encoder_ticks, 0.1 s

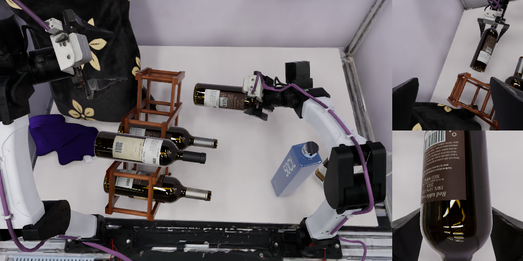R joints 8 99 72 -24 -47 -67, 412 -140 153, 32 79 -52, 92 -13 37, 74. L joints 2 85 127 -66 64 51, 289 175 502, 42 -89 -17, -83 -30 -48, 84. Camera -120 -7 981, 45 3 -89, 2 -100 -2
2135,3172,2872,1777,1512,1281,74,2072,3012,3493,1292,2781,2632,84

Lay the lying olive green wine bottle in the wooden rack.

2135,3181,2858,1776,1496,1288,33,2080,3056,3498,1227,2775,2620,84
